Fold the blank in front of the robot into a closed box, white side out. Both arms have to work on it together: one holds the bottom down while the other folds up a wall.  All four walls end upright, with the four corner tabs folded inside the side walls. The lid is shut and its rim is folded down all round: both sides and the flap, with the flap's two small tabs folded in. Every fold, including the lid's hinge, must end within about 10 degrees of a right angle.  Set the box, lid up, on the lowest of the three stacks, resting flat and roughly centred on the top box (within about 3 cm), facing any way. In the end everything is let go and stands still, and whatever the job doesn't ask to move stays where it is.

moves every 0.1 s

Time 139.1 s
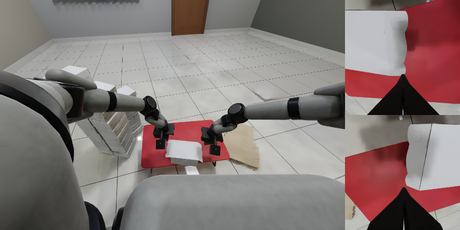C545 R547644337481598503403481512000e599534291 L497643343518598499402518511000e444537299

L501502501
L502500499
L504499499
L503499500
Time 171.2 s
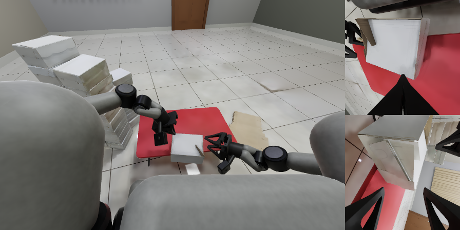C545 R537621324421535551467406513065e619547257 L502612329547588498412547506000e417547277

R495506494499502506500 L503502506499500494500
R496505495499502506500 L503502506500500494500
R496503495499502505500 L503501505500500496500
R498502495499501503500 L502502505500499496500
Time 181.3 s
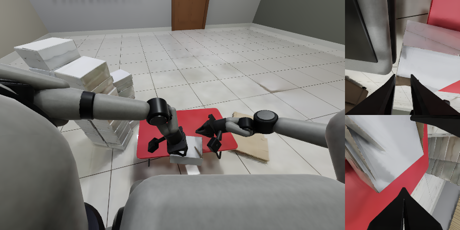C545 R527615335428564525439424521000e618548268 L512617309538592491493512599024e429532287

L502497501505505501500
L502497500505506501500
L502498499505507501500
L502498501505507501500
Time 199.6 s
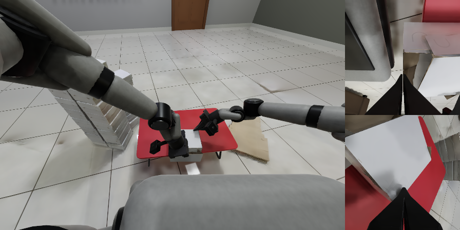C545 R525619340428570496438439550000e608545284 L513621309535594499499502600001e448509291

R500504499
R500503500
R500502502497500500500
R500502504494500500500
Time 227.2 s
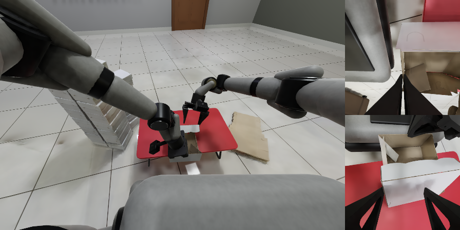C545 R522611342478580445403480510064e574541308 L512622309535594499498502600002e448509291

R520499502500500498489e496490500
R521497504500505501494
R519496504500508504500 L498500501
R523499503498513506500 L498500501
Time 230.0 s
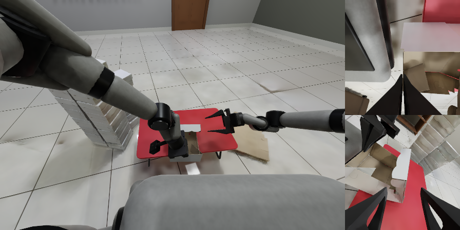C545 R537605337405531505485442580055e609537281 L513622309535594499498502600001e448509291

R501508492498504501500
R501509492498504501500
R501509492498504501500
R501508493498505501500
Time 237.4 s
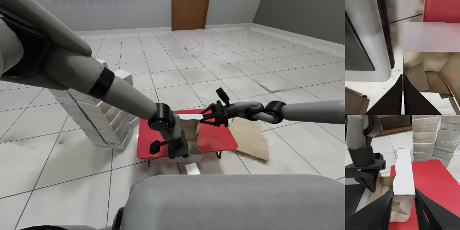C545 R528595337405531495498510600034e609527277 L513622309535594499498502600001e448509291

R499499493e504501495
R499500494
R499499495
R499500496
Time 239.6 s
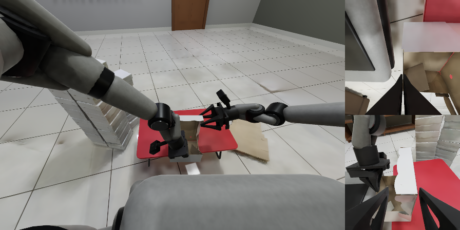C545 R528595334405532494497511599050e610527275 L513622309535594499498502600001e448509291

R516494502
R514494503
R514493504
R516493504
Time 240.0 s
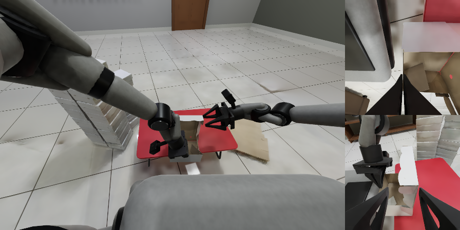C545 R533594333405531493497512599050e611526273 L513622309535594499498502600001e448509291

R518492504
R516493505
R511495501506497496479
R509497497511493491479
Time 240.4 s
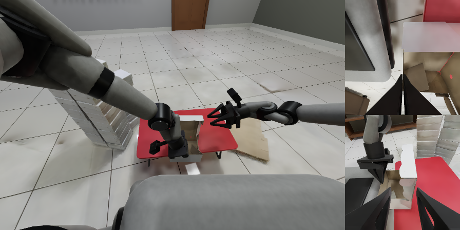C545 R537593333407535492494507600035e612524271 L513622309535594499498502600001e448509291

R508498495514491488488
R508498495514492488500
R508500493514492488500
R506499493514491488500
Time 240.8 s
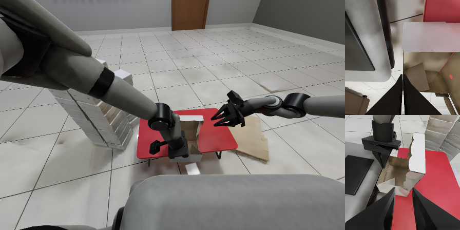C545 R541594331416552489481490598028e612520269 L513622309535594499498502600001e448509291

R507499494514491488500
R506498493514492489500
R506499493513492489500
R506499493513491489500
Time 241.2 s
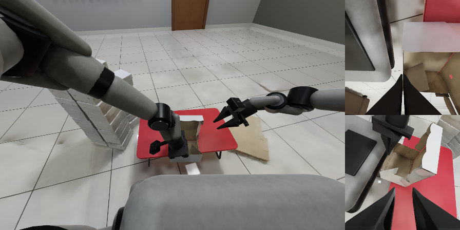C545 R543595328427567490466477591028e611515266 L513622309535594499498502600001e448509291

R506498493514491489500
R505499492514491489500e502491485
R503500492513492488500
R502500494514493488500
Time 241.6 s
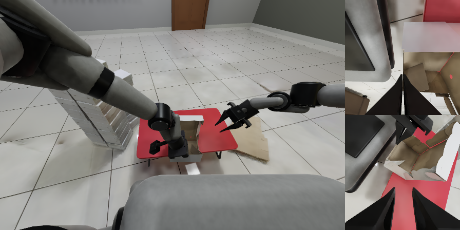C545 R544596324440580495450467580028e611512262 L513622309535594499498502600001e448509291

R500501494514492488500
R498500495513491489500
R495500496513491489500
R494501496514492488500
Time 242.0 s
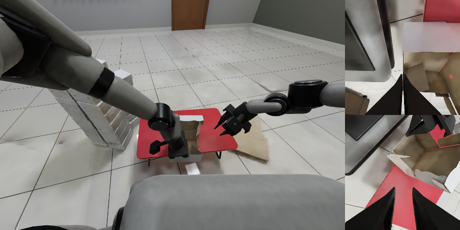C545 R544598322454589504435463566028e610509258 L513622309535594499498502600001e448509291

R492500496514491488500
R492499497514491489500
R491500499513491489500
R490501499513491489500
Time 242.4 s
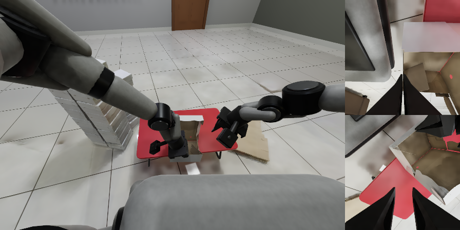C545 R541599321468593517422464551028e609507257 L513622309535594499498502600001e448509291

R489501501513490488500
R490501501513491488500
R490501503513490488500
R491501503512491489500
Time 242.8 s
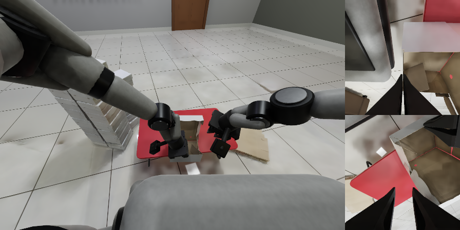C545 R538600322480593531411469533028e607506260 L513622309535594499498502600001e448509291

R494500503508494493500
R495500503507494493500
R497501505509494492500
R495500504508494492500
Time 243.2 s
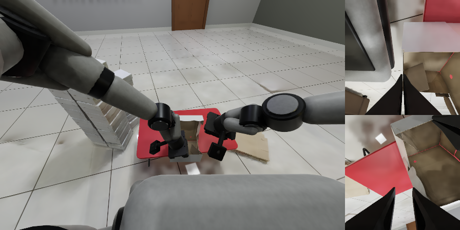C545 R536600324486590541406475523028e605505263 L513622309535594499498502600001e448509291

R495500503507495493500
R496499505508495493500
R496501502507495493500e490493509
R497500503506495494500e490493509
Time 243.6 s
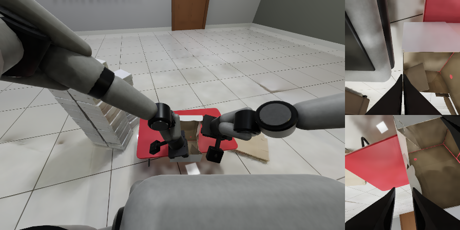C545 R534601325491587548403482514028e602504267 L513622309535594499498502600001e448509291

R497498505506495494500
R498498506506496494500
R499500504506496493500
R499500504507495493500
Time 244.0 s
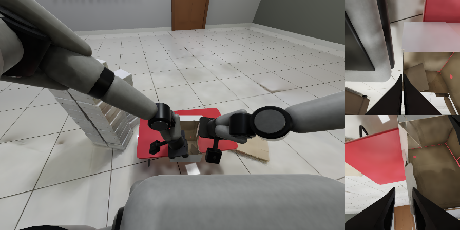C545 R533601326494583555401489507028e600503270 L513622309535594499498502600001e448509291

R499500503505497496500
R499499504504497496500
R499500505505497495500
R499500505507496493500e498504509
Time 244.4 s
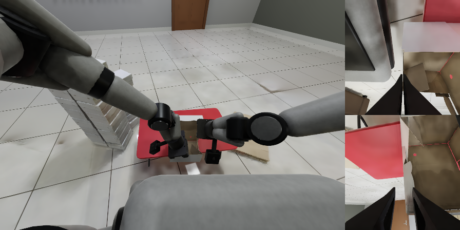C545 R532601328496579561400495501028e598503273 L513622309535594499498502600001e448509291

R500500506507496493500e499505509
R500502502503498496500
hold
hold
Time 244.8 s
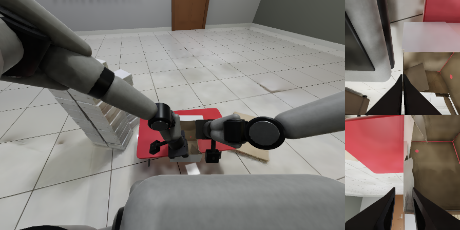C545 R532601329498576565400499497028e597504275 L513622309535594499498502600001e448509291

hold
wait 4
R501505500499500500531
R501511498498500500531
R500512497498500500519
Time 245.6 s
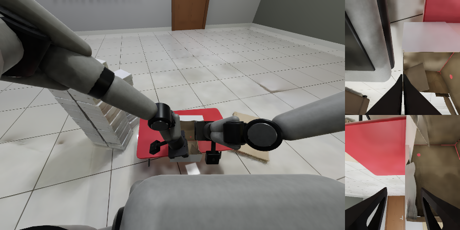C545 R532604328499577563400500498057e597505276 L513622309535594499498502600001e448509291

R498511496497499500500
R499512497e506513506
R500511497497500500500e508514504
R500512499497500501500
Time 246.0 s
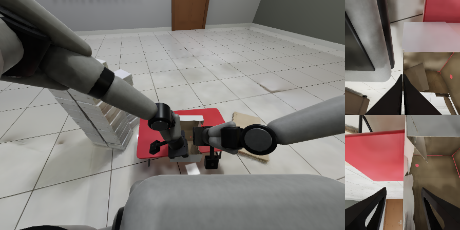C545 R532609327498580560400500497058e598510280 L513622309535594499498502600001e448509291

R501511504498501501500
R500512506498500500500
R496512505498499501500
R496509504e503512506
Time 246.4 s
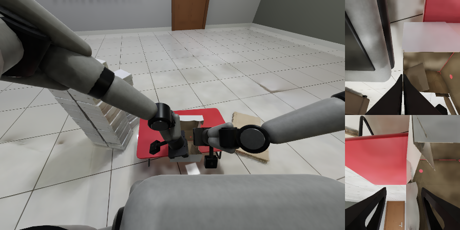C545 R533614329499581559400501497058e598513282 L513622309535594499498502600001e448509291

R497509505e504513505
R498509508
R502511511
R498508509
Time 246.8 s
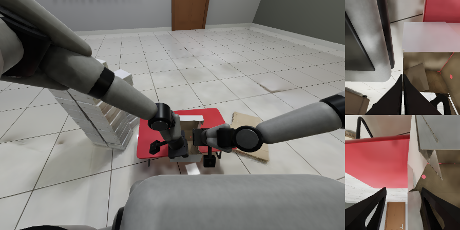C545 R533619331499581558400501498058e598518285 L513622309535594499498502600001e448509291

R496505506
R496503507
R496501505e503506501
R496498503e504505499
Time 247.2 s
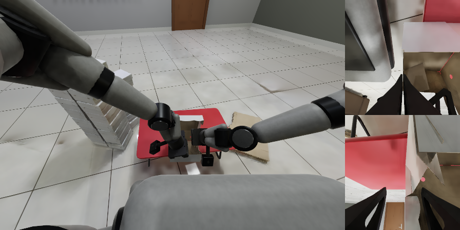C545 R532621333498581559400500497058e598520286 L513622309535594499498502600001e448509291

R498498500499500501495
R501498501499501500495
R499497501500500500494
R500498500499500500494
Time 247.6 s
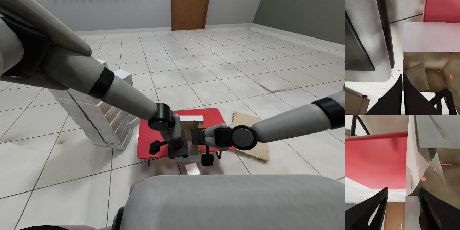C545 R532621333498581558400500497052e598521286 L513622309535594499498502600001e448509291

R500498500499500500494
R499497501500500501494
R499498500500500501494
R500498500500500500494
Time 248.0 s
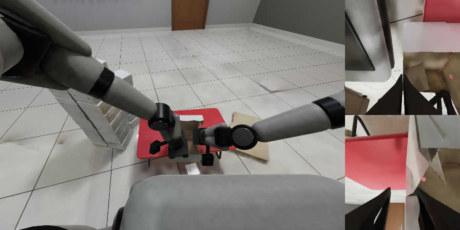C545 R532621333499582558400500497043e598521286 L513622309535594499498502600001e448509291

R500498500500500500494
R499499500500500500494
R499499500500500500494
R500499500500500500494
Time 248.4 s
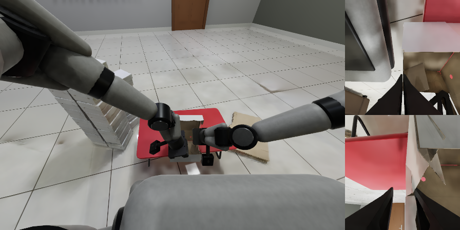C545 R532621333499582558400500497034e598521286 L513622309535594499498502600001e448509291

R499499500500500500494
R500499500500500500494
R500499500500500500494
R500499500500500500494
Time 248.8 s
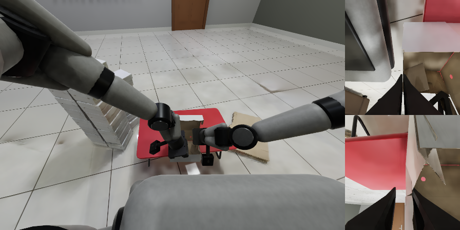C545 R532621333499582558400500497026e598521286 L513622309535594499498502600001e448509291

R500499500500500500494
R500499500500500500494
R500499500500500500494
R500499500500500500494
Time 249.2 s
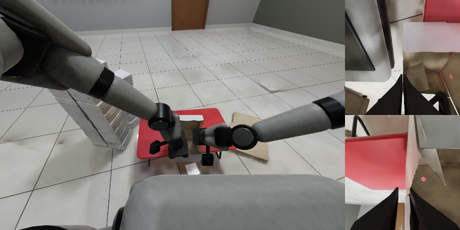C545 R532621333499582558400500497017e598521286 L513622309535594499498502600001e448509291

R500499500500500500494
R500499500500500500494
R500499500500500500495
R499499500500500500495
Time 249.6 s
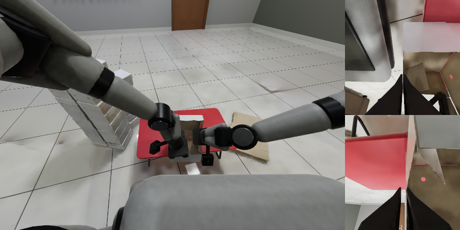C545 R532621333499582558400500497007e598521286 L513622309535594499498502600001e448509291

R500499500500500500495
R500499500500500500495
hold
hold
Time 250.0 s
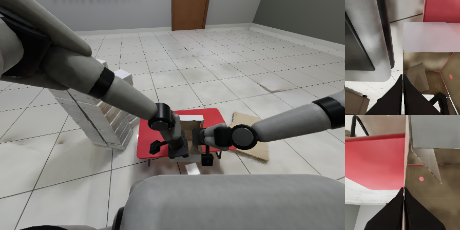C545 R532621333498582558400500497002e598521286 L513622309535594499498502600001e448509291

hold
R501500500500500500507
hold
R501500500500500500525
R500499500500500500525
R500499500500500500517
hold
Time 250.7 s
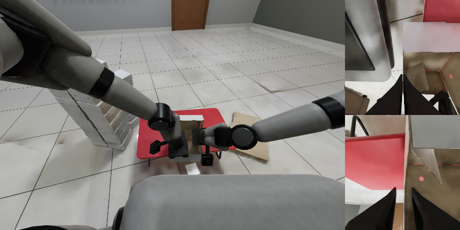C545 R532621333498582558400500497025e598521286 L513622309535594499498502600001e448509291

hold
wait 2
R500494497
R500489493
R500486491
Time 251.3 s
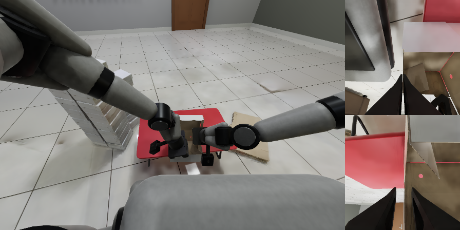C545 R532618332498581558400499497026e599520285 L513622309535594499498502600001e448509291

R501490492
R502493490495500499500
R501492487491500499500
R499490492493500500500
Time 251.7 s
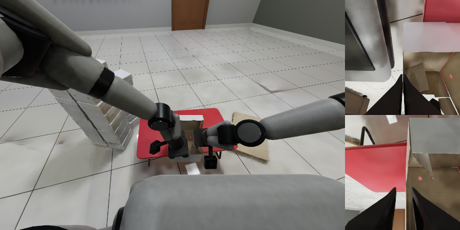C545 R533616327499586551400500498026e600516282 L513622309535594499498502600001e448509291

R499488494494500501500
R500491489491500500500
R498490491493499500500
R497493498
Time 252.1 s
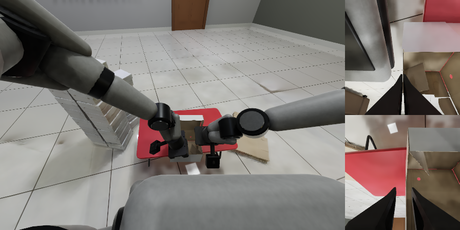C545 R533614324500590543400501498026e601513279 L513622309535594499498502600001e448509291

R498497499
R498497500
R498497500
R498498500
R498497500
R498498500
R499498500
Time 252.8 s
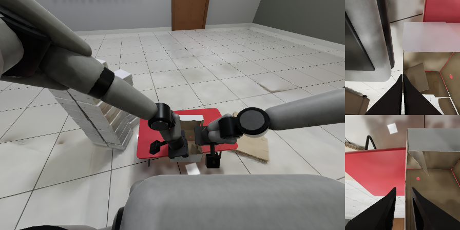C545 R533613324499591542400501497026e601513279 L513622309535594499498502600001e448509291

hold
hold
R502499497495500506540
R504499494490499512540
R506500495489500513540
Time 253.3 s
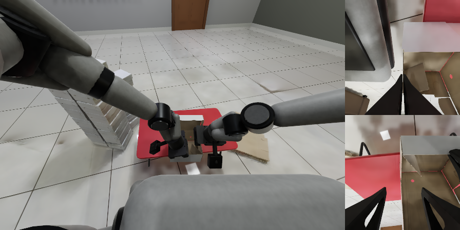C545 R531612322490593536400491495059e603512276 L513622309535594499498502600001e448509291

R507503497489501510525
R502505494489499509514
R502505493489499509505
R501507493490499507500
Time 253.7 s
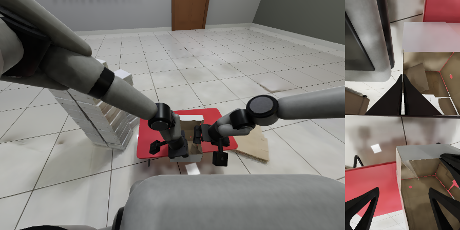C545 R532613319476595519403477496083e605513274 L513622309535594499498502600001e448509291

R500508494491499505500
R498509493492499503500
R497508493493499503500
R497507493494498503500
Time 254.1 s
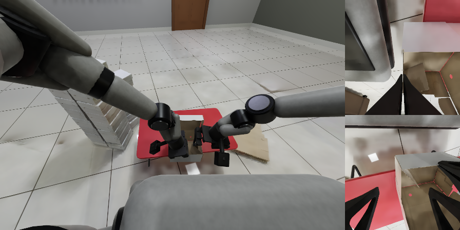C545 R532616317472595510404472497083e605515276 L513622309535594499498502600001e448509291

R498507497496499501500
R498507500497500500500
R498507500
R500508499498499499500
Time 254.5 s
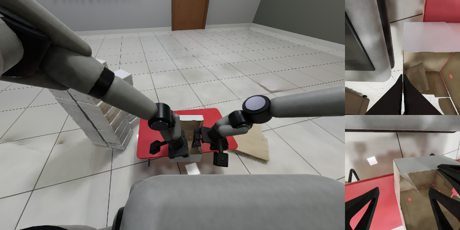C545 R531618316471595506404471497083e604517278 L513622309535594499498502600001e448509291

R500507499
R501506500
R501506501498500499500
R501507501
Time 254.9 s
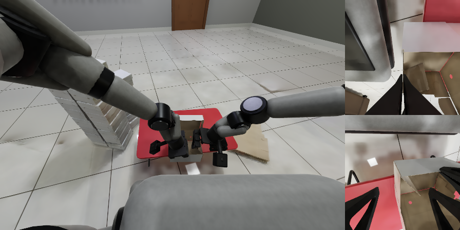C545 R531620316471596504404471497083e604518279 L513622309535594499498502600001e448509291

R500507500
R500507499498500499500
R501507500
R502505501498500498495
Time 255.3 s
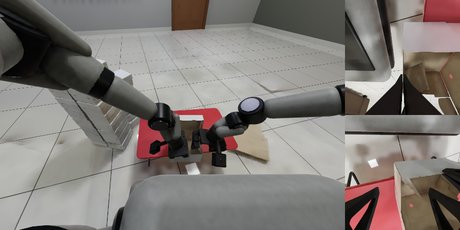C545 R530621316472596502404472497083e603519281 L513622309535594499498502600001e448509291

R501504501498499497495
R502503501498499496494
R502502500499500495494
R503502501500500493494
